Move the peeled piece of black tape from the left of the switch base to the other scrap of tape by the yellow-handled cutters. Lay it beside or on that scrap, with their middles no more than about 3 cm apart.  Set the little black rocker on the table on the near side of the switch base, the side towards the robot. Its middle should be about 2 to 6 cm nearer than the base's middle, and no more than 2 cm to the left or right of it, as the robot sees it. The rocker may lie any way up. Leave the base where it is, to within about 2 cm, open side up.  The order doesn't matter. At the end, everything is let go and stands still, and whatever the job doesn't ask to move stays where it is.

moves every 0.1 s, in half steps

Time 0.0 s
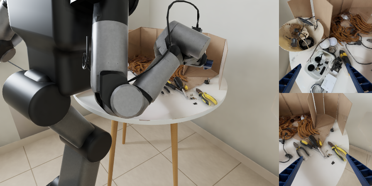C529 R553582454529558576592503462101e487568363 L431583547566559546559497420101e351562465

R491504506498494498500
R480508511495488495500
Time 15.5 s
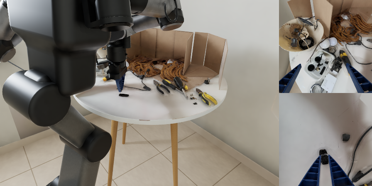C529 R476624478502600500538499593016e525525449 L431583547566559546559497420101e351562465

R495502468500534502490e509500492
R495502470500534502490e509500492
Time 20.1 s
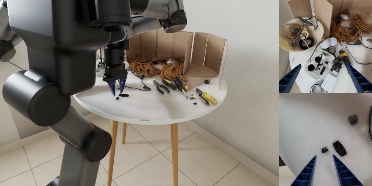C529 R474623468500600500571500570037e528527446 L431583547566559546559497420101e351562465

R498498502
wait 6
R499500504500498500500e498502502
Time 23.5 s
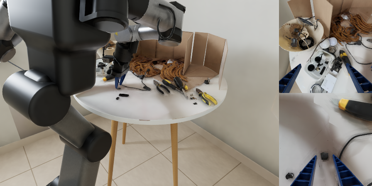C529 R472627495478597511543500590037e527538441 L431583547566559546559497420101e351562465

R500512498
R500512498
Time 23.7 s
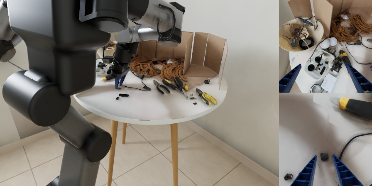C529 R472628495478597511543500590037e527538441 L431583547566559546559497420101e351562465

R500512498
R502508498
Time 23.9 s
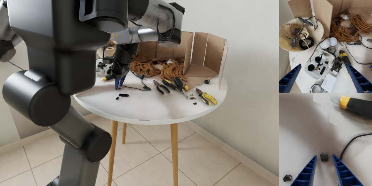C529 R472629495478597511543500590037e527539441 L431583547566559546559497420101e351562465

R500506498
R500506498
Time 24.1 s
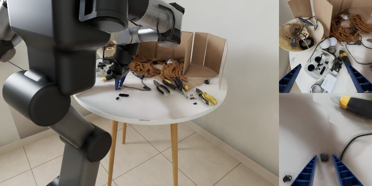C529 R472629495478597511543500590037e526539441 L431583547566559546559497420101e351562465

R500506498
R502506498
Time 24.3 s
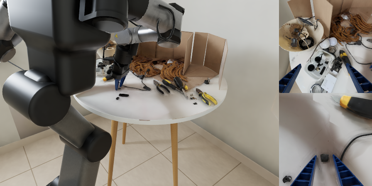C529 R472629495478597511543500590037e526539441 L431583547566559546559497420101e351562465

R502506498
R500508498
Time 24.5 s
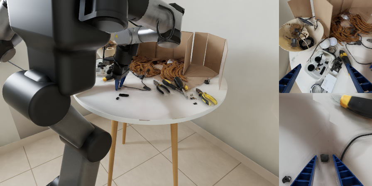C529 R472630495478597511543500590037e526539441 L431583547566559546559497420101e351562465

R500508500
R500500500
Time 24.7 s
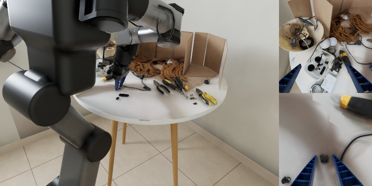C529 R472630496478597511543500590037e526539441 L431583547566559546559497420101e351562465

R500500500
R500498500
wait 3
R500502500500500500491
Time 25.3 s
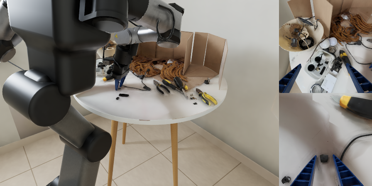C529 R472630496478597511543500590035e526539441 L431583547566559546559497420101e351562465

R500504498500500500491
R500504498500500500467
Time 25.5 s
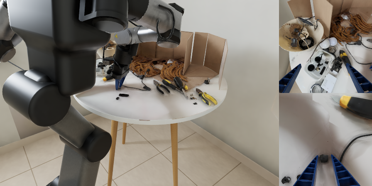C529 R472630496478597511543500590024e526539441 L431583547566559546559497420101e351562465

R500504498500500500471
R500502500500500500483
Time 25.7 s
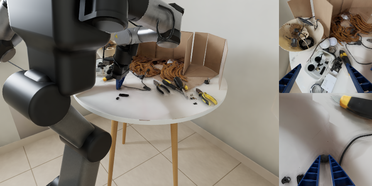C529 R472630496478597511543500590018e526539441 L431583547566559546559497420101e351562465

R500502500500500500483
R500502498500500500483
R500494498
R502484498
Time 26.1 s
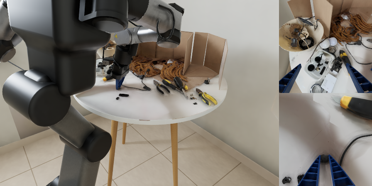C529 R471629495478597511543500590018e526539441 L431583547566559546559497420101e351562465

R502446500
R503410506
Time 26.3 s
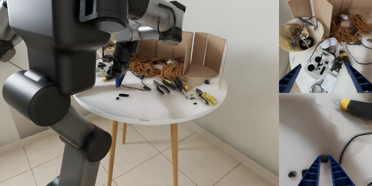C529 R472623494478597510543501590018e528536441 L431583547566559546559497420101e351562465

R502434510
R501476508
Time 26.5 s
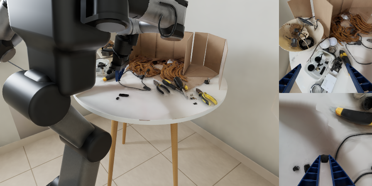C529 R472618495478597511543500590018e529533442 L431583547566559546559497420101e351562465

hold
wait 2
R509496503500504502490e507502491
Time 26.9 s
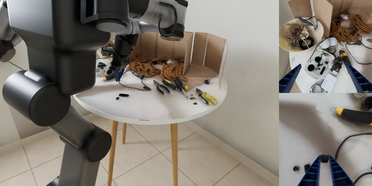C529 R472618496478597511543500590018e530533441 L431583547566559546559497420101e351562465

R529496505501518508490e519514469
R559500505501534516490e535528438
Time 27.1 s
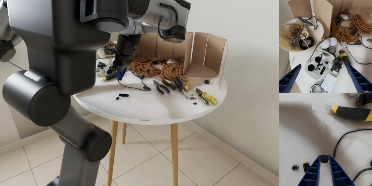C529 R476617496475596513550501586018e532535437 L431583547566559546559497420101e351562465

R599506498499548520490e542536408
R643514483497560519490e546538381
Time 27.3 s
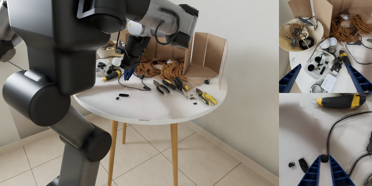C529 R487617496471594518565505576018e536538427 L431583547566559546559497420101e351562465

R684522458496570513490e540532360
R713528423495572507490e534518347
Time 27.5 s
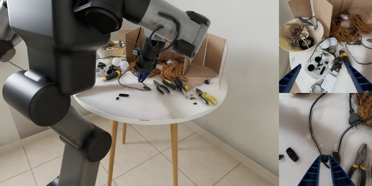C529 R506619492472593524581509558018e540541413 L431583547566559546559497420101e351562465

R727526389494570499490e523500342
R723518361491564491490e512484350
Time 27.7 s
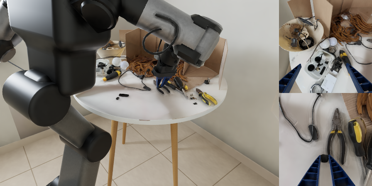C529 R530621480480594528593509536018e543540398 L431583547566559546559497420101e351562465

R701506350490554485490e503470370
R668496360489542483490e499464395
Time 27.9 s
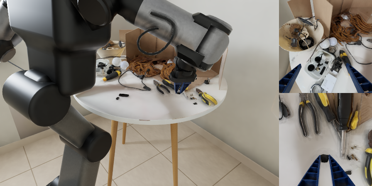C529 R549622465490596527598505519018e543537386 L431583547566559546559497420101e351562465

R624490387492530487490e496466424
R574490429494516491490e497476456
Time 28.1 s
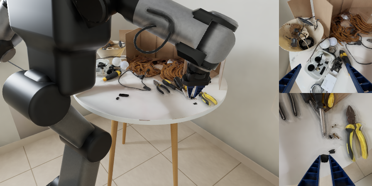C529 R560620455497597525600501510018e543535379 L431583547566559546559497420101e351562465

R529496469497506496490e499490482
R507500493
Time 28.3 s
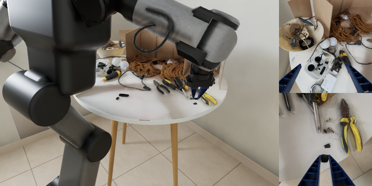C529 R562620453498597524600500508018e543534377 L431583547566559546559497420101e351562465

hold
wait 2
R502506500
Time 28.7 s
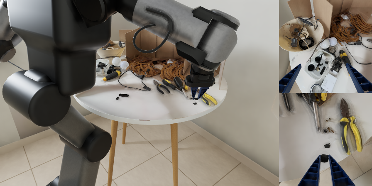C529 R562620453498597525600500508018e543534377 L431583547566559546559497420101e351562465

R500514500
R498516500
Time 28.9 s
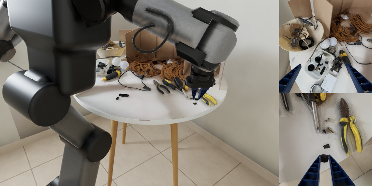C529 R563621453498597525600500508018e542534378 L431583547566559546559497420101e351562465

R498516498
R500514498
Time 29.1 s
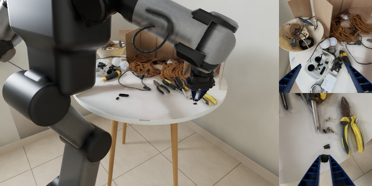C529 R563623453498597525600500508018e542535378 L431583547566559546559497420101e351562465

R498514498
R498514498
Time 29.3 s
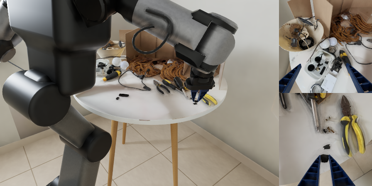C529 R563624453498597525600500508018e542536378 L431583547566559546559497420101e351562465

R498514498
R498512498
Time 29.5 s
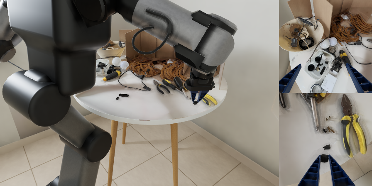C529 R563625453498597525600500508018e542536378 L431583547566559546559497420101e351562465

R498512498
R500512500
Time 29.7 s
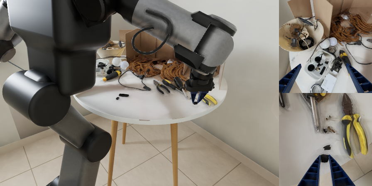C529 R563626453498597525600500508018e542537378 L431583547566559546559497420101e351562465

R500512498
R498510500
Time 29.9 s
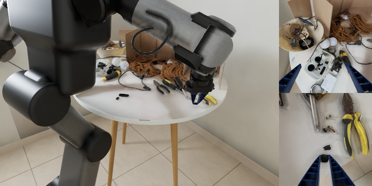C529 R563627453498597525600500508018e541537379 L431583547566559546559497420101e351562465

R498512500
R498512500
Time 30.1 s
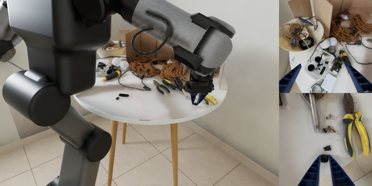C529 R562628453498597525600500508018e541538379 L431583547566559546559497420101e351562465

R500512498
R500510500
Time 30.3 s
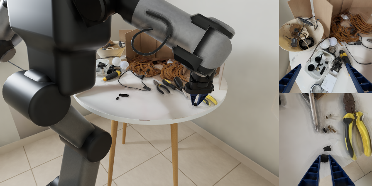C529 R563629453498597525600500508018e541538379 L431583547566559546559497420101e351562465

R498508498
R498504500
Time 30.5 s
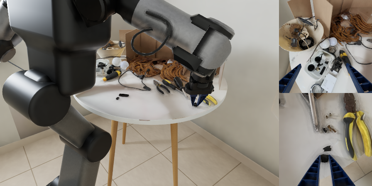C529 R563629453498597525600500508018e541539379 L431583547566559546559497420101e351562465

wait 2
R498502500500500500514
R498502500500500500512
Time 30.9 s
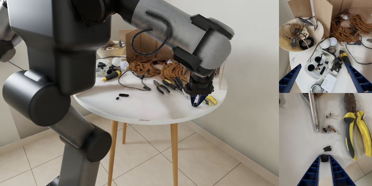C529 R563629453498597525600500508024e541539379 L431583547566559546559497420101e351562465

R498500500500500500509
hold
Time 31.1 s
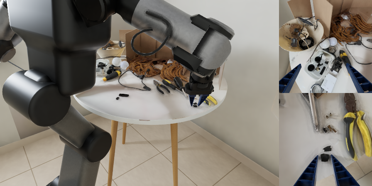C529 R562629453498597525600500508028e541539379 L431583547566559546559497420101e351562465

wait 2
R500492498
R500482498
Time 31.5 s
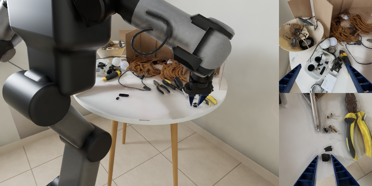C529 R562629453498597525600500508028e541538379 L431583547566559546559497420101e351562465

R502454500500500500516
R504430501500500500516
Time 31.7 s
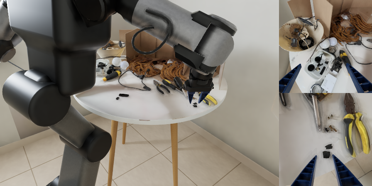C529 R561624452497597524600501508039e542535378 L431583547566559546559497420101e351562465

R507416503502500498540
R507412505502500498540
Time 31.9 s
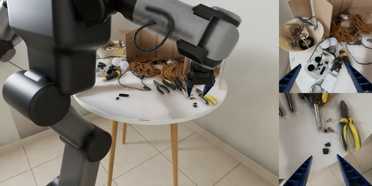C529 R562615452497597524600501508066e543531376 L431583547566559546559497420101e351562465

R505446503502500498540
R507480503502500498526
